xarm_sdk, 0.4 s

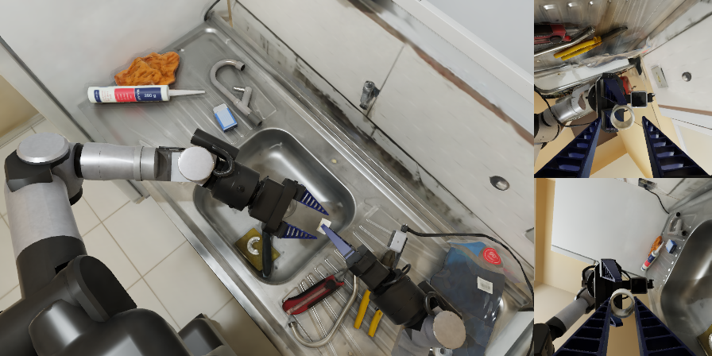R 407 79 180, 1 99 13, 31 12 -94, 29. L 398 94 185, 44 -84 -32, 88 33 33, 53. Camera 197 30 925, 24 27 -93, 75 -67 0
right.set_servo_cartesian([406.7, 79.4, 179.5, -82.2, -18.0, -2.8])
right.set_gripper_position(235)
left.set_servo_cartesian([397.5, 94.2, 184.7, 134.4, 62.3, 68.4])
left.set_gripper_position(436)

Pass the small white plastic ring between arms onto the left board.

right.set_servo_cartesian([406.8, 79.5, 179.6, -82.2, -17.9, -2.8])
right.set_gripper_position(199)
left.set_servo_cartesian([402.4, 86.5, 181.2, 134.3, 62.3, 68.5])
left.set_gripper_position(442)
